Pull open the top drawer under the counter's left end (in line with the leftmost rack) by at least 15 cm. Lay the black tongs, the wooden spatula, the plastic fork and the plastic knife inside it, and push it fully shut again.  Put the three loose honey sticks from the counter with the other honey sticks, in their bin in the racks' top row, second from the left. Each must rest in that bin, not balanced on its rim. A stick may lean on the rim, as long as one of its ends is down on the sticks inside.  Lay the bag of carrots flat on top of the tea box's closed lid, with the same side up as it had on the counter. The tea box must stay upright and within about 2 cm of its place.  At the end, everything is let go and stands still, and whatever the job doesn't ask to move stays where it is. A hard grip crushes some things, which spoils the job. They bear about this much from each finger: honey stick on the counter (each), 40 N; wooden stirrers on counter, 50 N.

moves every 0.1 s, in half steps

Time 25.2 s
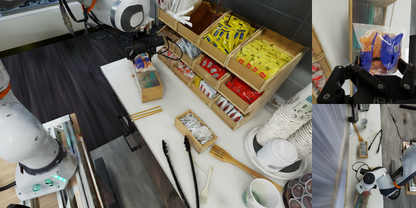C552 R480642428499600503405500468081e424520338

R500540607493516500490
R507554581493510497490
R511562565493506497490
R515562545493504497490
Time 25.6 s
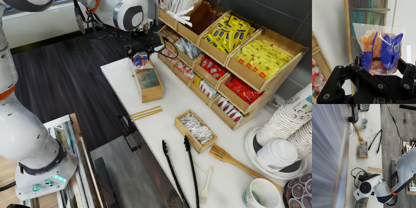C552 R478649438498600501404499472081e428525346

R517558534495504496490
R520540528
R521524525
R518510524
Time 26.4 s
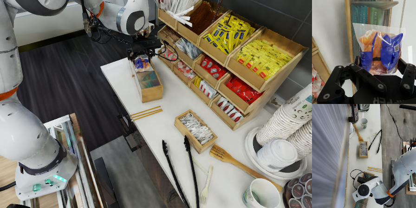C552 R480654440499600499404499473081e430528350

R507506515
R504506509
R502502503
R499502498
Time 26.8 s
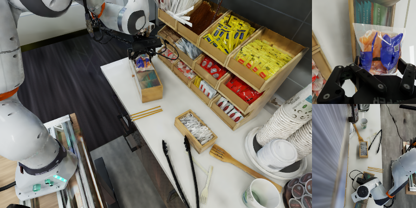C552 R480655442500600500403500474081e431530352

R498502494
R498502494
R498502494
R498500494
R498500494
R498500494
R498500494
R498500494
R498500494
R498500494
R498500494
R497500495
R497500495
R498500494
R498500494500500500514
R497500495500500500508
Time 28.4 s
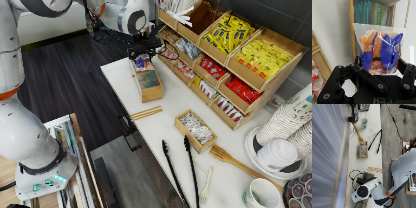C552 R480655442500600499403500474084e431530352

R497500495500500500508
hold
R503492505
R505488508
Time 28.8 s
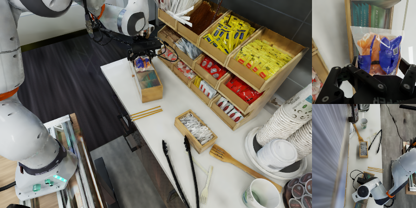C552 R480656441500600498403499474088e431530352

R505488508
R504492507
R503496505
R502500503
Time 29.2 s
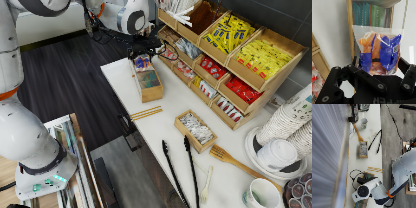C552 R480655441500600499403500474088e431529351

R502502503
R502502503
R502502503
R502502503
R502502503
R500502504
R499502503
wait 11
R501474502
R501448502
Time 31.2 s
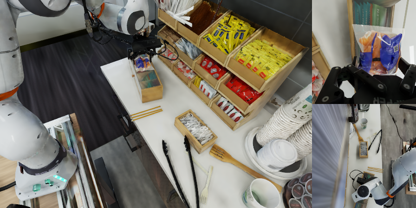C552 R480654442501600500403501474088e430529351

R486408493
R465374479497498499500
R418398453493492493500
R376434430489486486500
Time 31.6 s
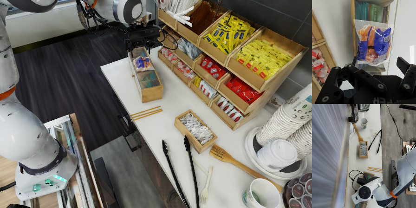C552 R477642443503600501404503471088e426525346

R342482409484482479500
R324512397483482478500
R328526395484482475500
R337530395488482474500
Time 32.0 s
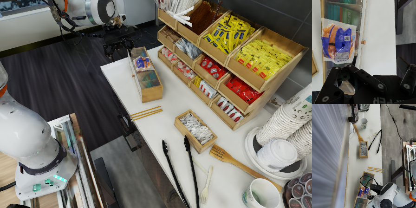C552 R452644434515599492409510460088e416519340

R351546401490482473500
R362560408491482475500
R384586420498490463500
R405606433503498453500
